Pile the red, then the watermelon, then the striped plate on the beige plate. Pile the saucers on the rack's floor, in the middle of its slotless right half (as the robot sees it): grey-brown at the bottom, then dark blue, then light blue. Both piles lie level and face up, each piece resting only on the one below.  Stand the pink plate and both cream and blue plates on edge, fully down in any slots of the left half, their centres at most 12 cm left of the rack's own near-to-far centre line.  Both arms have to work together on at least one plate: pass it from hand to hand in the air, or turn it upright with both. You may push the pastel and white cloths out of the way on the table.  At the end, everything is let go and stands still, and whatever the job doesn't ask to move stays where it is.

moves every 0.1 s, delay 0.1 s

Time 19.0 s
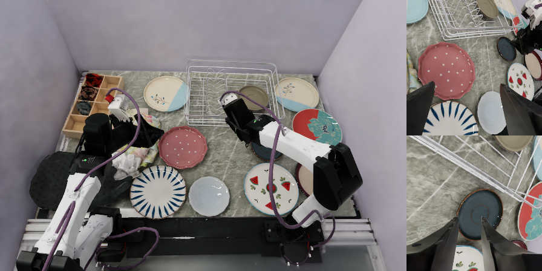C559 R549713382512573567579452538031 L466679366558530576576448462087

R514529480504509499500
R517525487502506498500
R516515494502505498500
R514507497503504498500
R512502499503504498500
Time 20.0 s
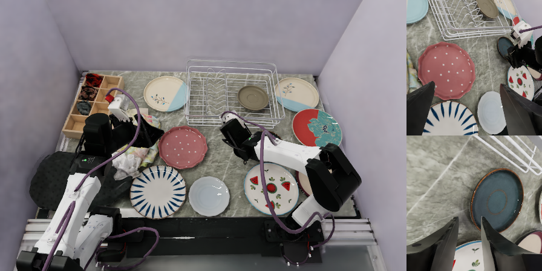C559 R552723376518572567580450533031 L466679366558530576576448462087

R505498500
R502496501
R501495502
R500496502
R500498501
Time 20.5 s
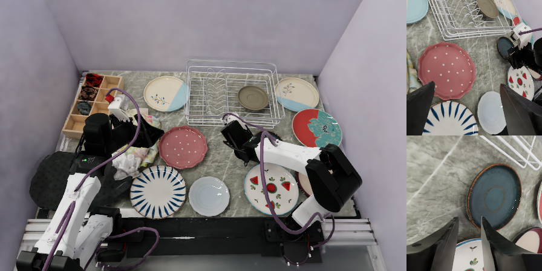C559 R554722376519571568580449531031 L466679366558530576576448462087

hold
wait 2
R499505505501499502500
R499511511503498503500
R502519512503498503500
R504525511502497502500
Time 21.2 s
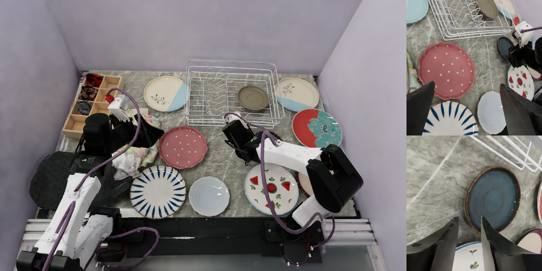C559 R555724378519569570582450528031 L466679366558530576576448462087

R505529508500497501500
R506533507498496500500
R507532502496497499500
R507529499494497498500
R502521499495497499500
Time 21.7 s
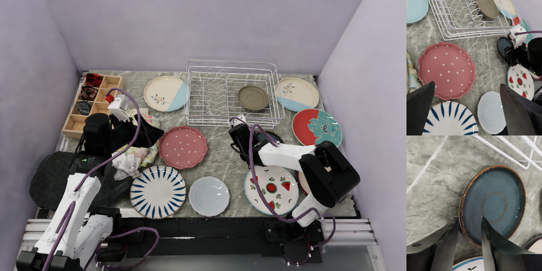C559 R560732380520568570582449526031 L466679366558530576576448462087

R499516499496496499500
R497513498496496499500
R497512497496496499500
R497512497495496499500
R496513497495496499488
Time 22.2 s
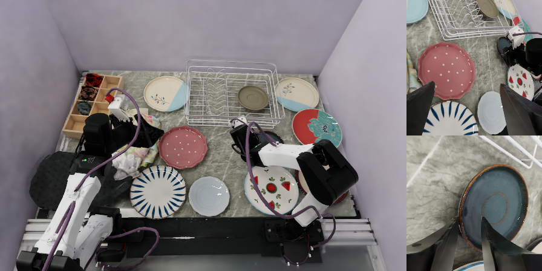C559 R560733380520568570582449526031 L466679366558530576576448462087

R496512496495497499488
R497508497497498500481
R497504498499499500489
R497503498499499500493
R498502499
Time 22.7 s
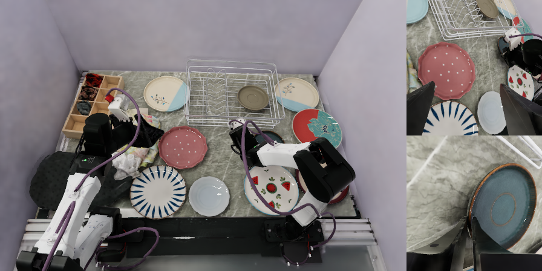C559 R560736379519570568581449530009 L466679366558530576576448462087

R498502499
R498502499
R498501499500499500490
R499500500500499500490
R500500500500500500493
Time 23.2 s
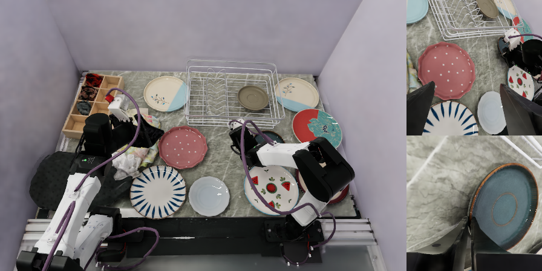C559 R560736379519571568581449530007 L466679366558530576576448462087

R500500500500500500493
R500500500500500500493
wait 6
R504498494499500499493
R507497488497500498493
R510489481496501497493
R513482475495501496493
R514469471494502495493
R512457471496502496493
R512443472497502496493
